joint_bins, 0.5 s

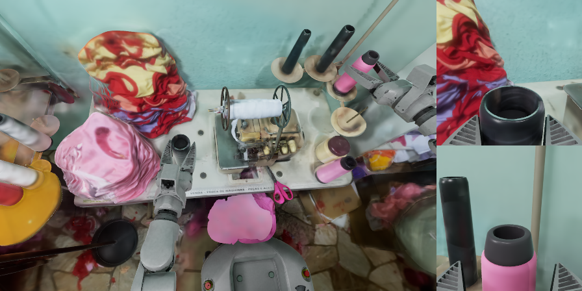R joints -21 -17 2 -67 8 -22 22, 848 -304 274, 94 21 -26, 22 -98 0, 99. L joints 60 27 -1 -97 -25 16 -7, 649 313 130, 93 -15 -34, -15 -99 0, 70. Camera 382 268 771, 37 -11 -92, -9 -99 8

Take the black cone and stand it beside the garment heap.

129 128 128 130 128 129 128 207 128 128 128 128 128 128 128 79
